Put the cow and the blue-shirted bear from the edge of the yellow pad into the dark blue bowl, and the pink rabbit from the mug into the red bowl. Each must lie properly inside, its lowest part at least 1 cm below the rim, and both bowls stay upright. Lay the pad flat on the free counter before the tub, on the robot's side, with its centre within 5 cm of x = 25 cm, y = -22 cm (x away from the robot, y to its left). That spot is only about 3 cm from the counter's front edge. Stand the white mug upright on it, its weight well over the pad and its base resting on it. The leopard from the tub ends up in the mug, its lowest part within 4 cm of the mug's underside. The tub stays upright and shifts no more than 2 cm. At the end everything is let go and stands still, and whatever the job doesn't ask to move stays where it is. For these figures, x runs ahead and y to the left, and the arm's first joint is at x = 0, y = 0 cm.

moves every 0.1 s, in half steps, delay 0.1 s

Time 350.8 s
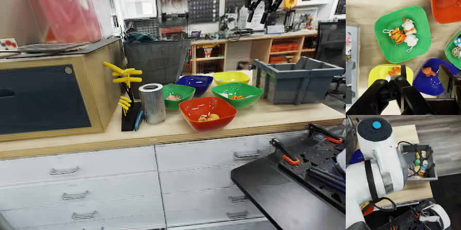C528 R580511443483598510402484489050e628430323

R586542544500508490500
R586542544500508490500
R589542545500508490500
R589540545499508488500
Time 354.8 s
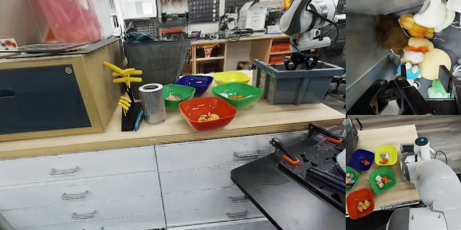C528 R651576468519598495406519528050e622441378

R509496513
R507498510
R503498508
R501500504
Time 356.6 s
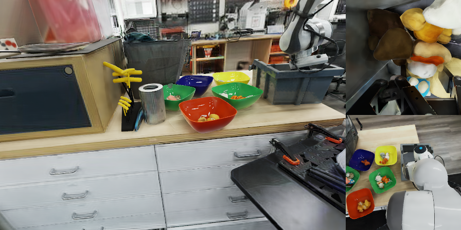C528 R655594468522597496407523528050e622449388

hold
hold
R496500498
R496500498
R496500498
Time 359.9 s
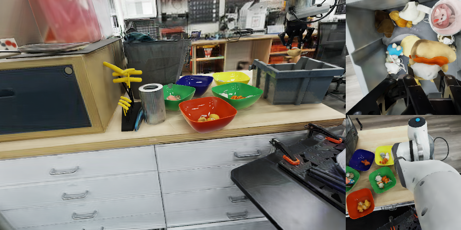C528 R638546471516599499404516521033e622434362

R502502506
R502502506
R502502506
R502502506
R502502506
R502502506
R504502505
R504502505
R475500513503498500490
R445496522504494502490
R419494528505492504490
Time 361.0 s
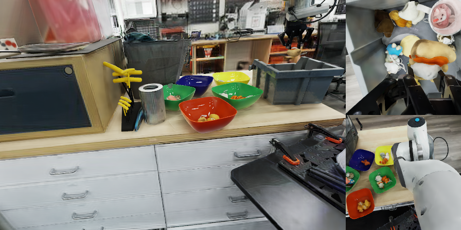C528 R636545472516599499403516519033e621434362

R402492531504490505490
R397494532505492506490
R399494531505492506490
R402498528505494506490
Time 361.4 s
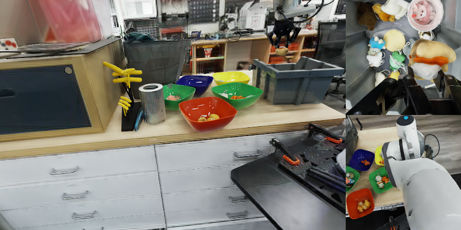C528 R622544476514599502402514512033e619434364

R402500528503494508490
R402502528503494508490
R401506527505494506490
R401510527505494506490
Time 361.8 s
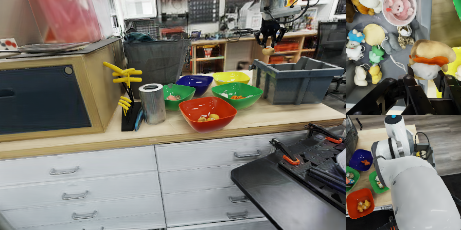C528 R608544480511599504401511507033e616435366

R400512525505494506490
R400516525505494506490
R400518525505496506490
R400518525503496508490
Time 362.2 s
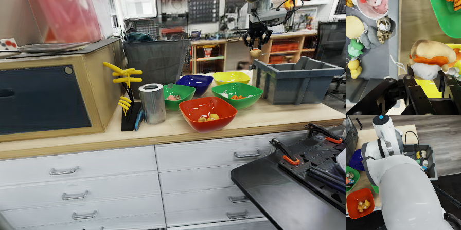C528 R593546483509599507400509501033e612437369

R398520526503496508490
R398520526504494509490
R399520528506494508490
R398520526506494508490
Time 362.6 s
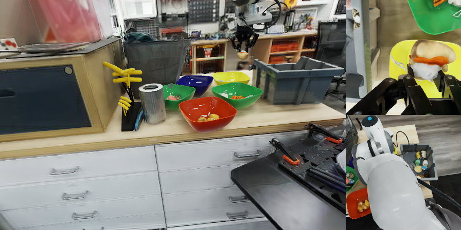C528 R579548486506599509400506495033e608440373

R398518526503494508490
R397518525503496508490
R397518527503496508490
R397518527504496509490
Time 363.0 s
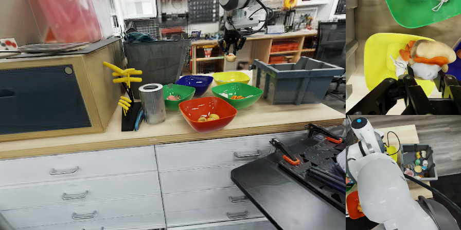C528 R565551488503599510401504489033e604443377

R397520527504494509490
R397520527504494509490
R397520527504494509490
R397518527504494509490
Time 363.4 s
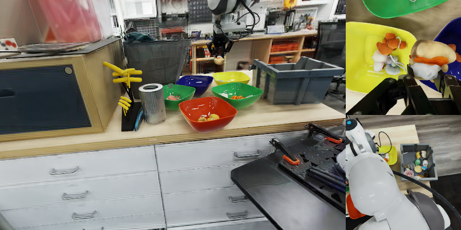C528 R551554491500599512401502483033e599448381

R395520529504496509490
R395520529504496509490
R395522529504496509490
R401534530503496510490
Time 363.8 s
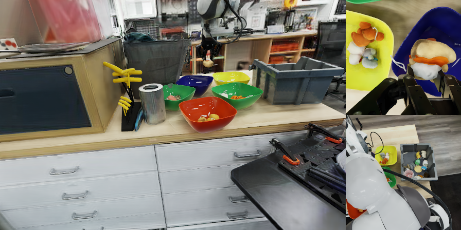C528 R536557493497599514402500478033e594453386

R403544530501496509490
R409550531501496509490
R425566529503498508490
R439578529503500508490
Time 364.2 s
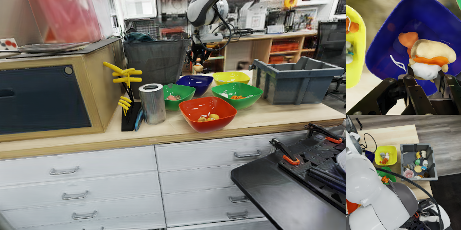C528 R524564496494599514404498473033e588461390

R453586527502502506490
R465588523502504506490
R474578521502504506490
R478566518502506506490
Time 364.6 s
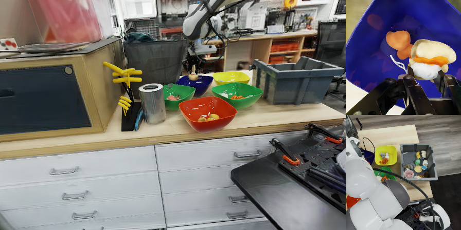C528 R519578498493599515404498472033e584470395

R482552516501506504490
R483538514501506504490
R485522513501506504490
R487518512502506506490
